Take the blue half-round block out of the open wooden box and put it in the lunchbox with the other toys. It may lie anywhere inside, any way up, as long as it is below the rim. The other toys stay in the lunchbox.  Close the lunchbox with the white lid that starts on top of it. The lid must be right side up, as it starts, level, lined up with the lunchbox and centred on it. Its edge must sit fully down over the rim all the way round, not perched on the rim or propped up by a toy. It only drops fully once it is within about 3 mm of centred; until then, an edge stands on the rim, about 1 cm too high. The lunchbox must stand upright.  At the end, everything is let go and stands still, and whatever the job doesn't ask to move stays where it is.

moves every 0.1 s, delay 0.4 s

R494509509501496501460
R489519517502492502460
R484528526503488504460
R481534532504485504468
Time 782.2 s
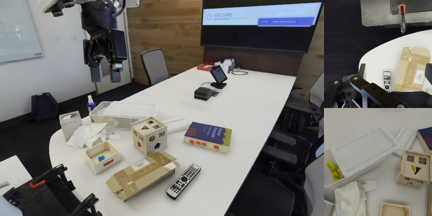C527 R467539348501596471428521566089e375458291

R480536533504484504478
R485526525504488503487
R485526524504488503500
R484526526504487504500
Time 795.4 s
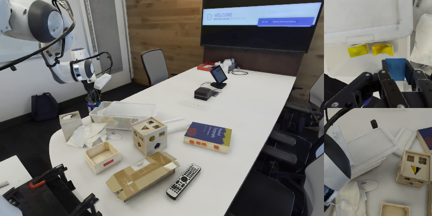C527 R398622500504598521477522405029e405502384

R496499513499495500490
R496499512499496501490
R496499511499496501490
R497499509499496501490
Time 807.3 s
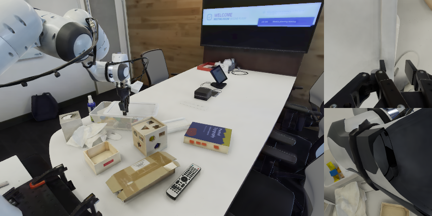C527 R443632486499600500490500401036e426513382

R506510508
R506509508500498498500
R506509507500498498500
R506508507500498498500
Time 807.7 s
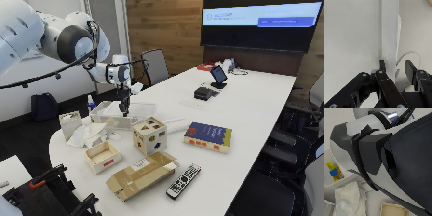C527 R443634487498600500490500401036e426514382

R505508506500498498500
R505508506500498498500
R505508506
R504508504
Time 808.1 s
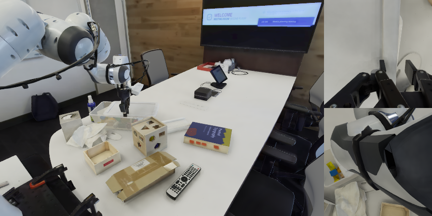C527 R443634487498600500489500401036e426515383

R503508502
R502507500
R502507499
R502507498
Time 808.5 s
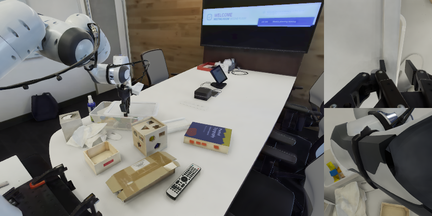C527 R444635488499600501491501400036e426516383

R502506499
R502501500
R501502498
R501502498
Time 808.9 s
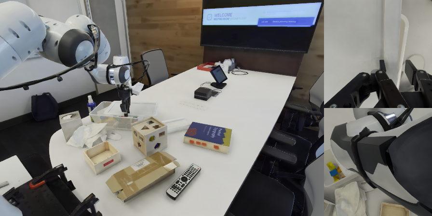C527 R444635489499600501491501400036e426517383

R501502498
R501502498499499499464
R501502498499500499464
R501502497499500500467
R501503496498500500476
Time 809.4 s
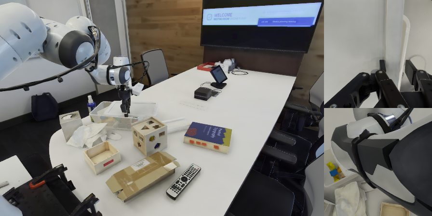C527 R444636489500600501491501400036e426518384

R500503496498500500477
R500503496498500500477
R500503496498500500477
R501503496
